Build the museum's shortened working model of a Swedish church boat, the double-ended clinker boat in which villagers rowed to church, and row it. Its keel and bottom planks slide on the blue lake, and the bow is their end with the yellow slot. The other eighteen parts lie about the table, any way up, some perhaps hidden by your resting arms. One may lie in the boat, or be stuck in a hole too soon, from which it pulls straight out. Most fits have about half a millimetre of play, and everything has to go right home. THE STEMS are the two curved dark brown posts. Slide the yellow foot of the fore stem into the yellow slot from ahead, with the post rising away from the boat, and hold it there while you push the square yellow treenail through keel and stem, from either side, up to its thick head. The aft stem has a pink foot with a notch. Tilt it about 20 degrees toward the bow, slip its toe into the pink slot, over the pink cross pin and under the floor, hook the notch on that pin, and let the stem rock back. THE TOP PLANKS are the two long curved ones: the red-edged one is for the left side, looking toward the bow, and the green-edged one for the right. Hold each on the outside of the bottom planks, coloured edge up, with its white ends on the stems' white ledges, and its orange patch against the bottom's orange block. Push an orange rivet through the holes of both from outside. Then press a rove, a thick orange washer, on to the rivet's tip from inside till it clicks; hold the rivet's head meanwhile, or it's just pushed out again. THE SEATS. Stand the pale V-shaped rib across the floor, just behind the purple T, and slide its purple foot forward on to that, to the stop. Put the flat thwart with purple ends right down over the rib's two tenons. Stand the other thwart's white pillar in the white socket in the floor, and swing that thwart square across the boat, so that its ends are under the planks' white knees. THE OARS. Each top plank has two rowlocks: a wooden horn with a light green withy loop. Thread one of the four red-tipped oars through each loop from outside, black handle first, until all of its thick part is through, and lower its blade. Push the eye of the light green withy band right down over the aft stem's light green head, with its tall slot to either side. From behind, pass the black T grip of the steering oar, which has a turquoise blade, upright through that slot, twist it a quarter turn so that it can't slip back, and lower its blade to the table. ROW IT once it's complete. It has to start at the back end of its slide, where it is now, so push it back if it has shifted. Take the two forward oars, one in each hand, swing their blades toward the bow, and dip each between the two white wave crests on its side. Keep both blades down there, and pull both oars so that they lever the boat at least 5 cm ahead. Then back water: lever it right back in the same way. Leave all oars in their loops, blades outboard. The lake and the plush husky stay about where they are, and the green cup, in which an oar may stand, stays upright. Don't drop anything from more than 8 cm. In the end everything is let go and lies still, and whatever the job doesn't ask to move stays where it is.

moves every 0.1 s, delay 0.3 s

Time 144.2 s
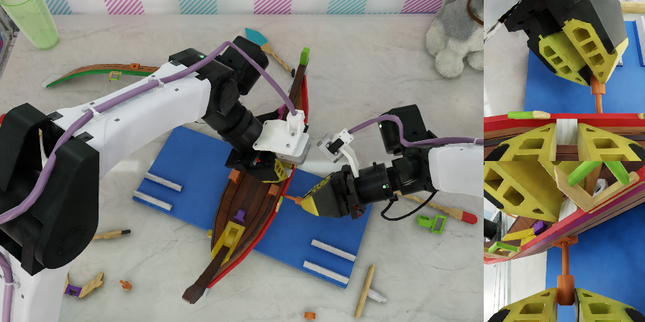C563 R524665314410543491528572563011 L518658324561575474461500408014

R495500503
R494499504
R493499504
R493500503
R495500503
R498500502
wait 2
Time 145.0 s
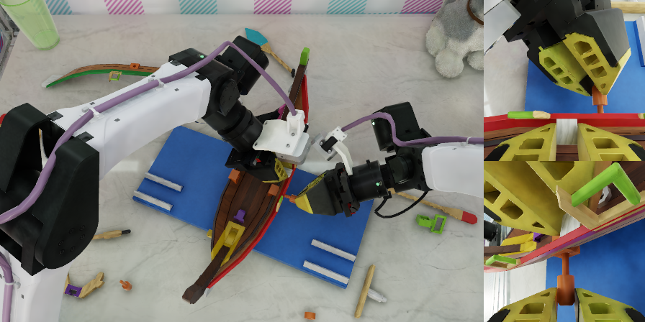C563 R522665315410543491528572564011 L518658324561575474461501408014

hold
L500500500500500500515
L500500500500500500515
L500500500500500500513
hold
hold
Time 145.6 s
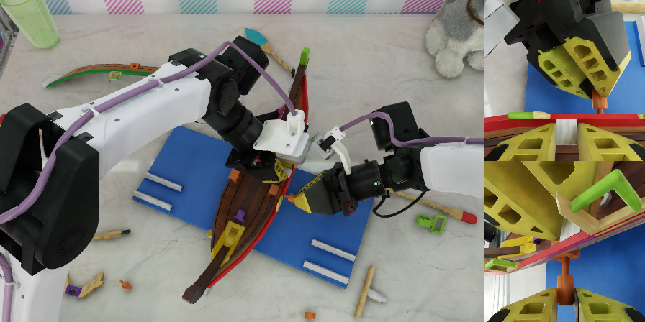C563 R521665315410543491528572563011 L518658324561575474461501408021

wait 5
R497499502
R494499504
R495499504
R494499505
R493499505
R492499505
R492499504
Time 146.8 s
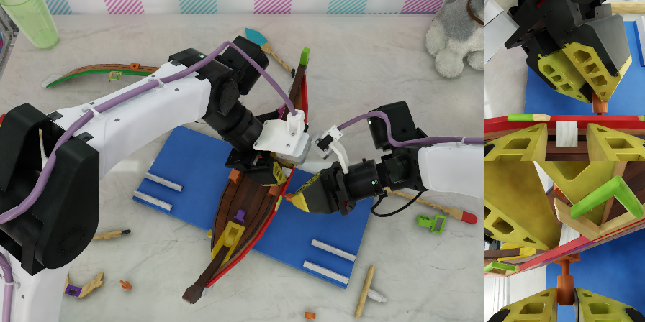C563 R520665315410543491528572563011 L518658324561575474461501408027

R494499503
R496499502
R498499502
R498499501
R498499501
